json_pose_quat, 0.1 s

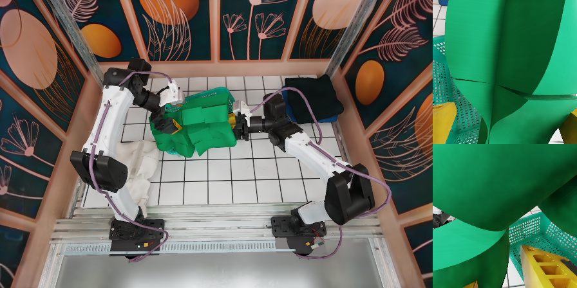R 285 -22 270, 8 98 -19, 100 -9 -2, 26. L 322 129 288, 4 -68 -73, -100 -6 1, 92. Camera -165 5 946, 49 0 -87, -2 -100 -1
{"right": {"position": [0.285, -0.022, 0.270], "rotation": [0.437, -0.573, -0.515, -0.465], "gripper": 0.026}, "left": {"position": [0.322, 0.129, 0.288], "rotation": [0.253, 0.678, -0.637, 0.265], "gripper": 0.092}}

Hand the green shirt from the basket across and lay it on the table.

{"right": {"position": [0.287, -0.024, 0.272], "rotation": [0.430, -0.576, -0.511, -0.471], "gripper": 0.000}, "left": {"position": [0.322, 0.136, 0.286], "rotation": [0.243, 0.686, -0.634, 0.259], "gripper": 0.093}}
